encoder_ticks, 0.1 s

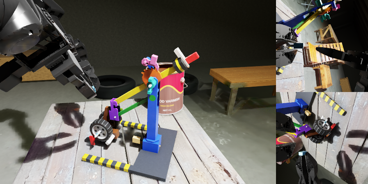R joints 71 -120 -65 -135 39 -13 38, 385 -32 223, 37 53 -76, -36 84 41, 23. L joints 95 112 51 -111 41 -34 -4, 383 55 189, 32 -93 -17, -92 -26 -29, 13. Camera 424 -588 467, 16 90 -41, 99 -17 0
2851,686,1304,507,2494,1895,2477,23,3126,3317,2630,782,2519,1663,2007,13

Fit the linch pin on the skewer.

2851,686,1304,507,2494,1895,2477,24,3132,3344,2634,791,2524,1670,2025,0
